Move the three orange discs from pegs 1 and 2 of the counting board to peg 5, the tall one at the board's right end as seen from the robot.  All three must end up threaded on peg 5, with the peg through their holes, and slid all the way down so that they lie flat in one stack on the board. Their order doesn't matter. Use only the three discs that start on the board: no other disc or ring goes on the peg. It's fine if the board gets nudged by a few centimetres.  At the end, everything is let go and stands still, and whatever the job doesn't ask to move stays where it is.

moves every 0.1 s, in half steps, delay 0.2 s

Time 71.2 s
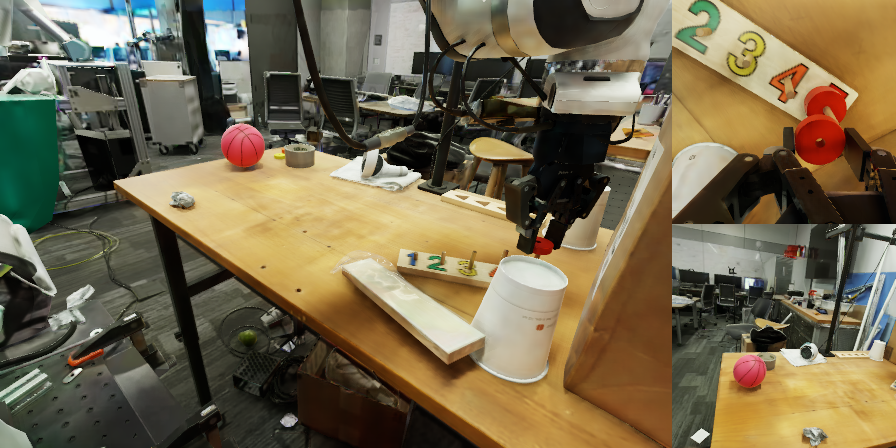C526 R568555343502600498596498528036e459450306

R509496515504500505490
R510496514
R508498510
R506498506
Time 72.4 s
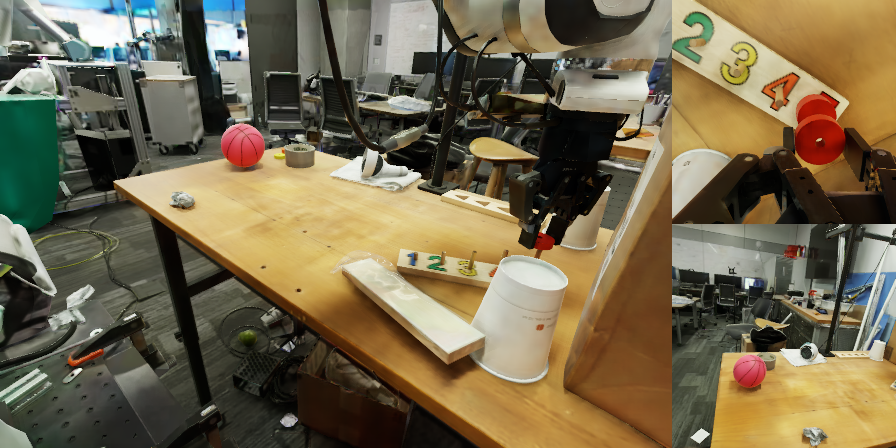C526 R569554345500600500596500528036e461452307

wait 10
R500496500
hold
hold
hold
hold
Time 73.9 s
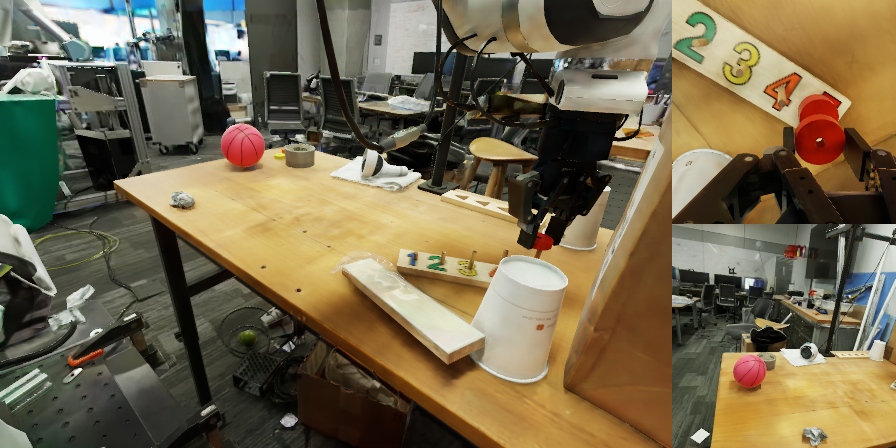C526 R569554345500600500596501528036e461452307

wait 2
R506504499
R510506499
R512508500
R513510501
R515512502
R515514502
R515514502
R515514502
R515514502
R515514502
R516512505
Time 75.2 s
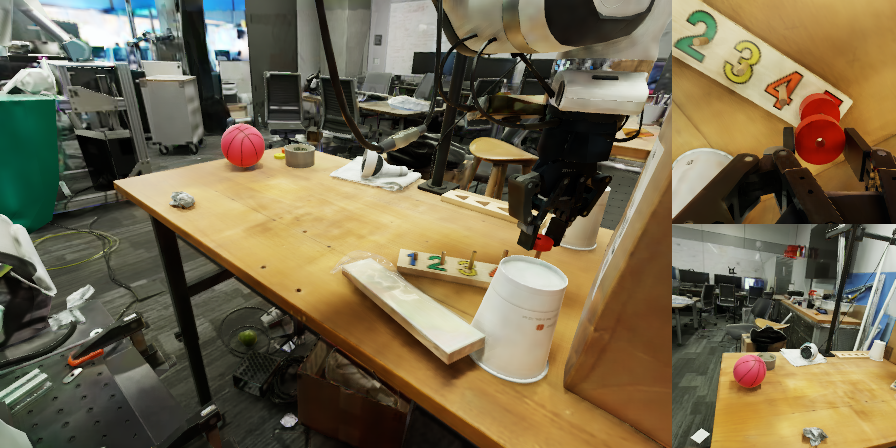C526 R569555345499600500596501528036e461452307

R514508504
R514502504
R514500504
R511498505
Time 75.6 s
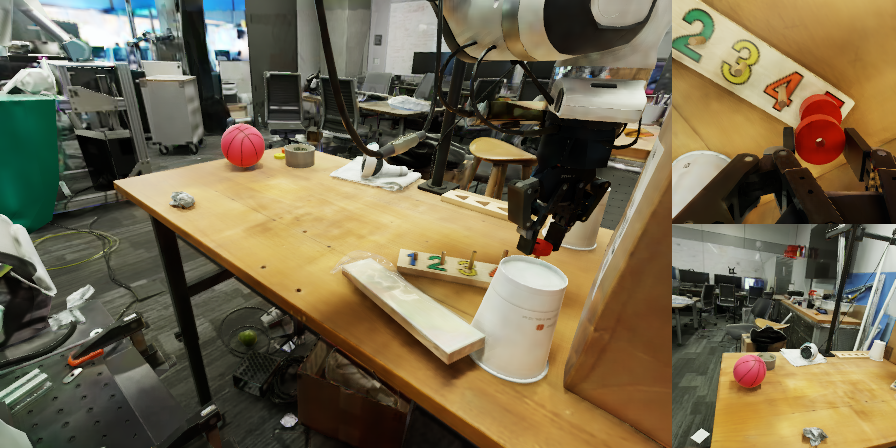C526 R569556345499600499596501528036e461453307

R510500504
R506502502
hold
hold
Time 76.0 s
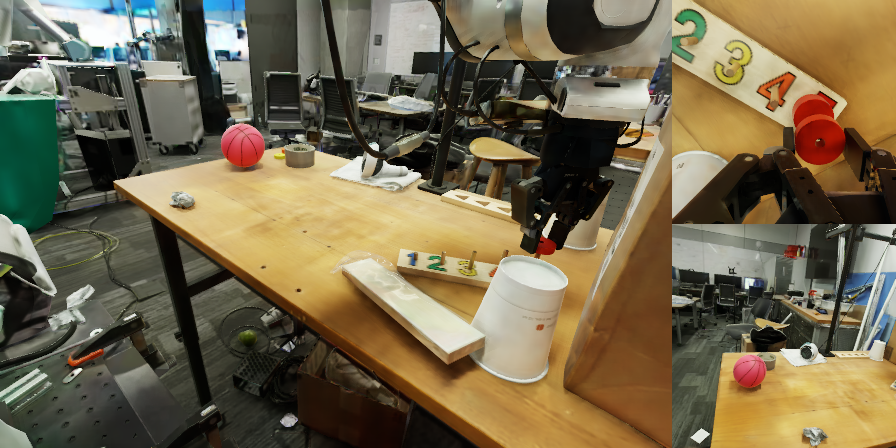C526 R571556345500600500596500528036e462454307

hold
hold
R496498500
R496498500
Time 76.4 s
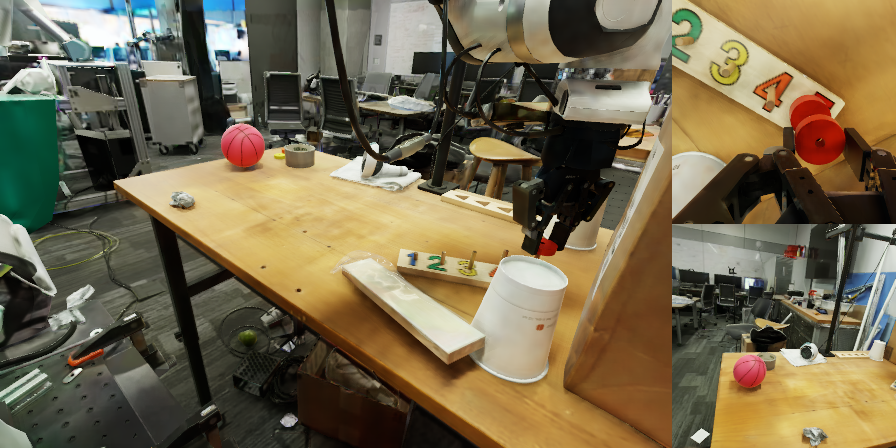C526 R571556345500600500596500528036e462454307

R496498500
R496498500
R496498500
R496498500
R496498500
R496498500
R496498500
R496498500
R496498500
R496498500
R496498500
R496498500
R497498498
R497500498
R497502498
R497506498
R497508498
R497510498
R497510498
R498508499
R498508499
R498508499
R498508499
R500506500
hold
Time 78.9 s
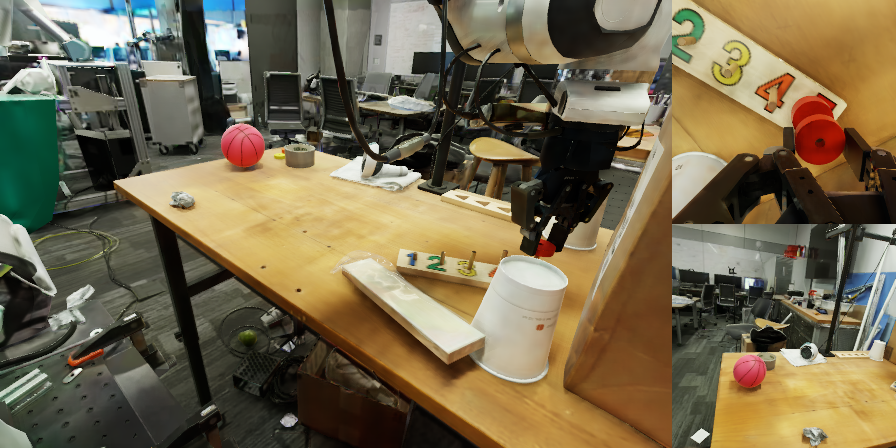C526 R570557345499600499596501528036e462454307

R503500502
R505500503
R505500503
R503500502
hold
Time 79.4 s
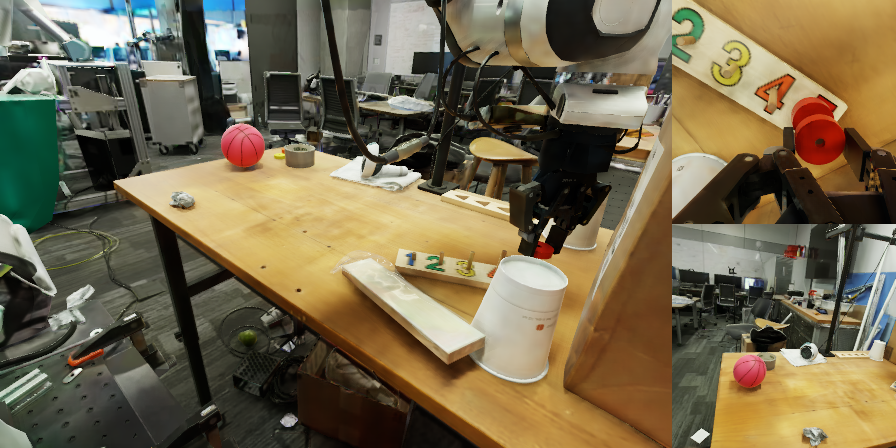C526 R570558345499600500596501528036e462454307

hold
hold
R501508498
R500518500
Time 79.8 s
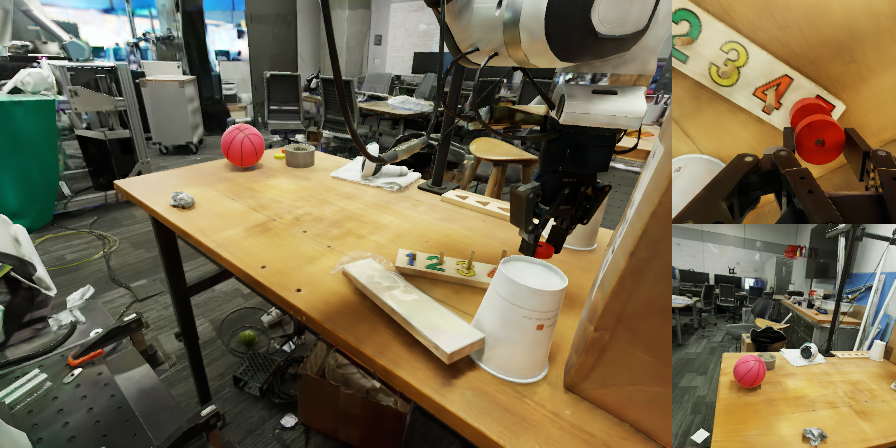C526 R570558345500600500596500528036e462454307

R500526500
R500532500
R502532501
R503530502
R505524503
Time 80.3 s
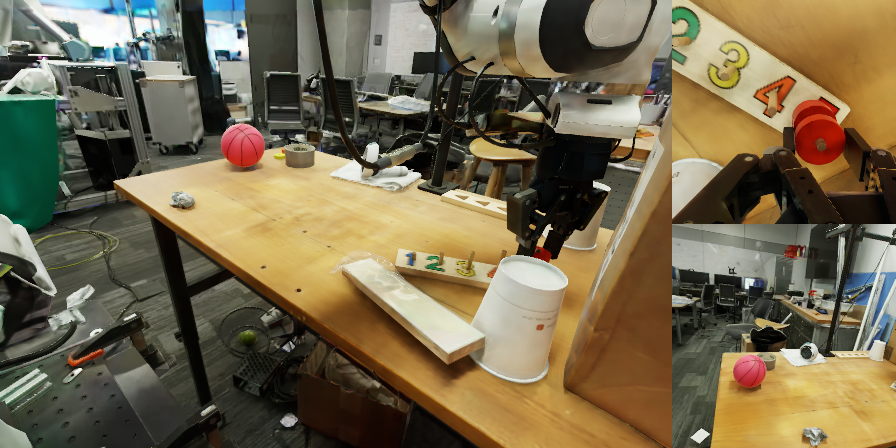C526 R570561345500600500596500528036e463454307

R505518503
R506512502
R506510502
R506508502499500502518
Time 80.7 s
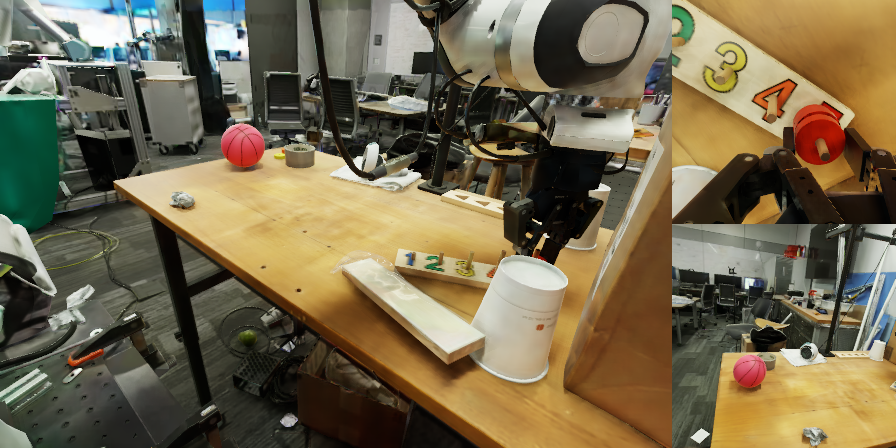C526 R570563345500600500596500528036e463455308

R506506502499500502518
R506488502499500502522
R506470502499500502515
R502430504499500502506
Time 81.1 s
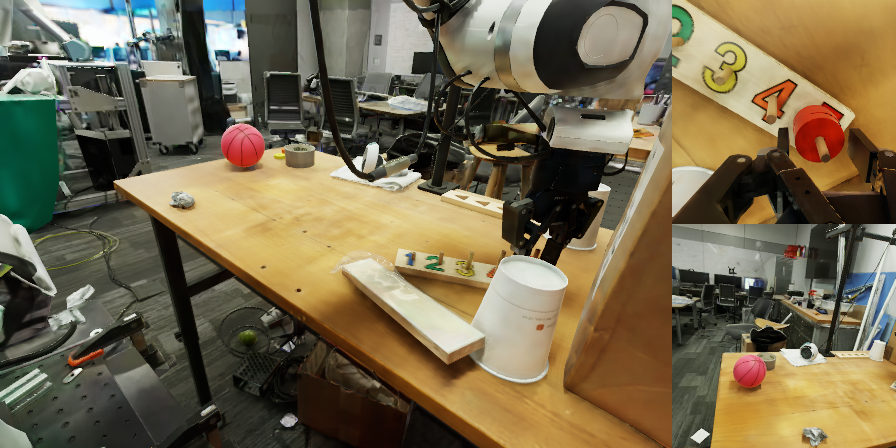C526 R570563345500600500596500528052e463455308

R498392503
R480378506
R465378511
R458410511
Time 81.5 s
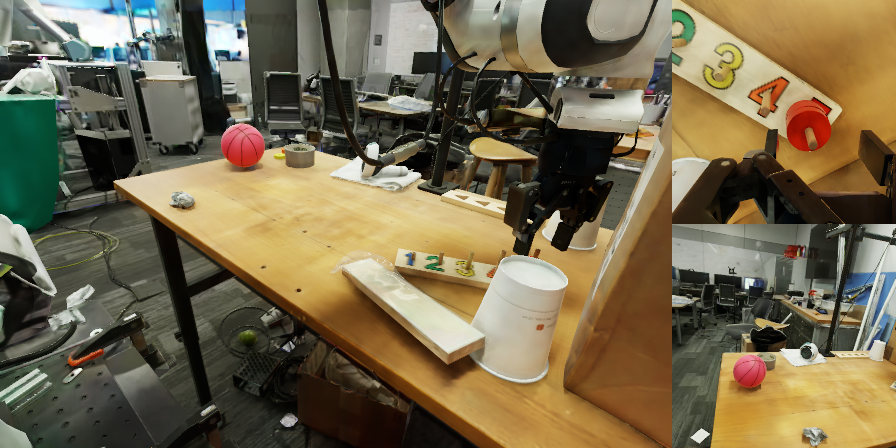C526 R571554346501600500596499529059e461453307

R457440508
R466472502497504505500
R475492494497504505500
R480500490495506504500
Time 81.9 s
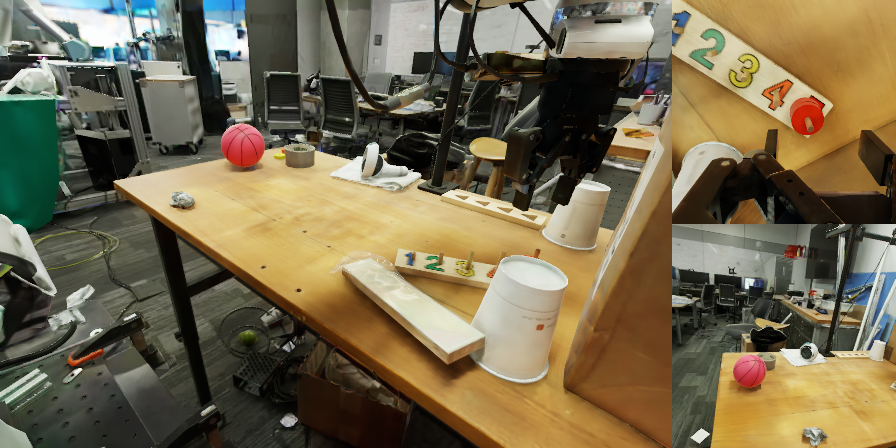C526 R567542349501600501595498530059e456448306

R485500490495506504500
R488496490496506502500
R489494491496504502500
R489494491
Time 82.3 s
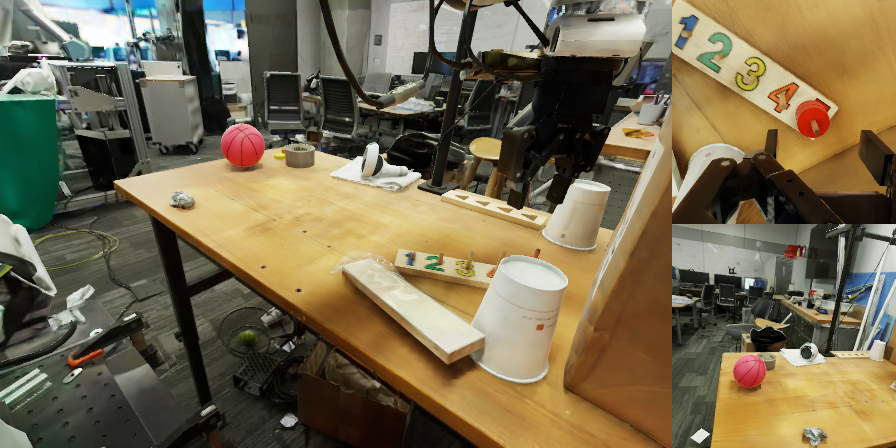C526 R566542349500600501595499530059e456448306

R491494492
R494496494
R498498496
hold
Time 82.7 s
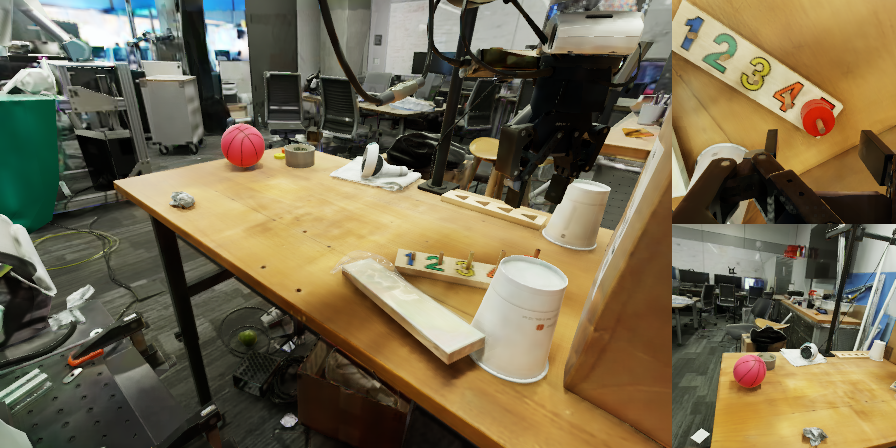C526 R564542348499600500596501528059e455447306

hold
hold
hold
hold
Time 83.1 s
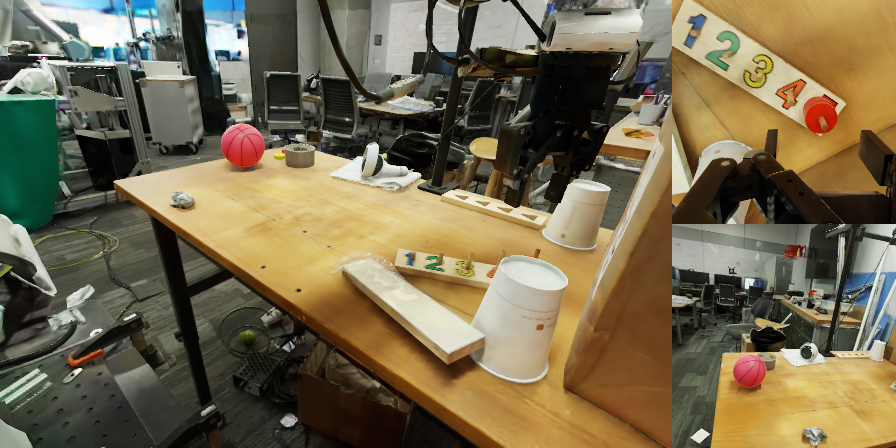C526 R564542348499600499596501528059e455447306

hold
hold
hold
hold
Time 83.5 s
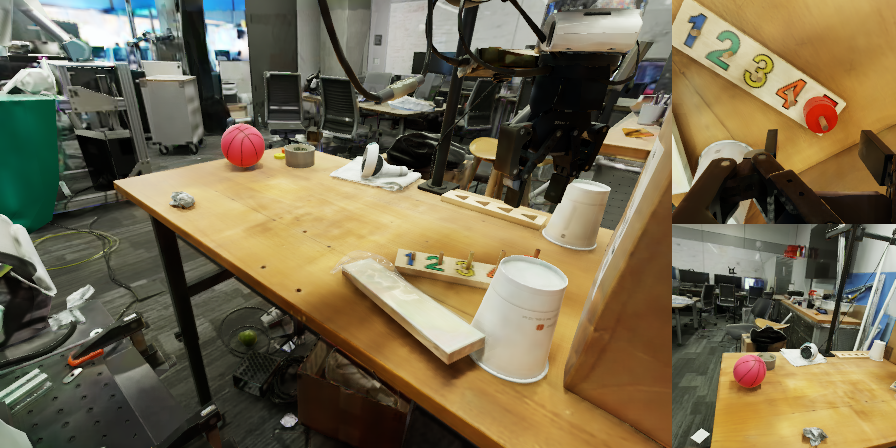C526 R564542348499600499596501528059e455447306

hold
hold
hold
hold
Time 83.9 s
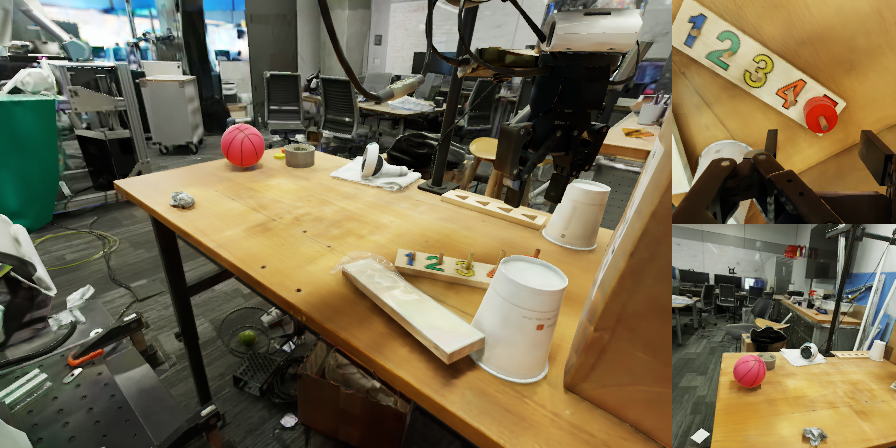C526 R564542348499600499596501528059e455447306

hold
hold
hold
hold
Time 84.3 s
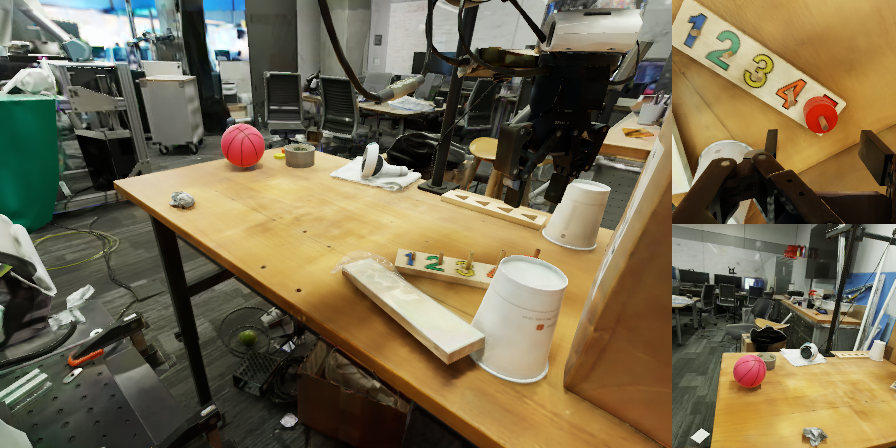C526 R564542348499600499596501528059e455447306

done
